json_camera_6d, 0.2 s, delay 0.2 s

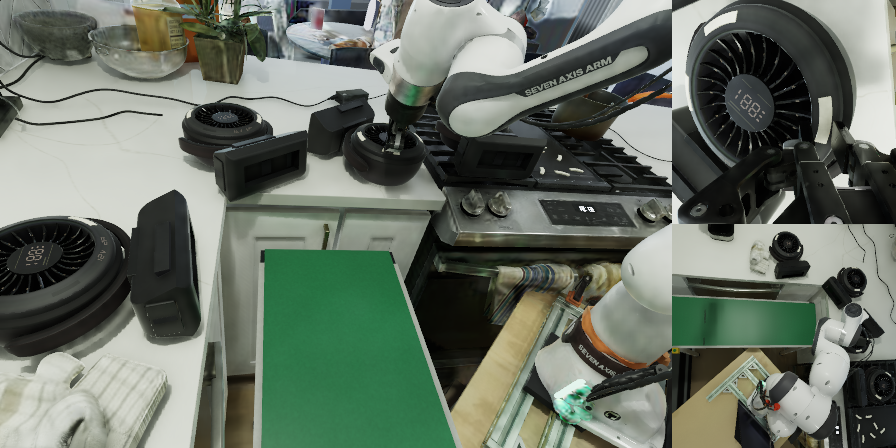R 117 -171 787, -8 38 92, -16 91 -39, 21. Camera 486, 15 -76 -63
{"arm": {"position": [0.117, -0.171, 0.787], "rotation": [0.984, 0.176, 0.017, -0.156, 0.908, -0.389], "gripper": 0.021}}

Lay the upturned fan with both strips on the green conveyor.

{"arm": {"position": [0.064, -0.265, 0.823], "rotation": [0.908, -0.343, 0.240, 0.418, 0.774, -0.475], "gripper": 0.081}}
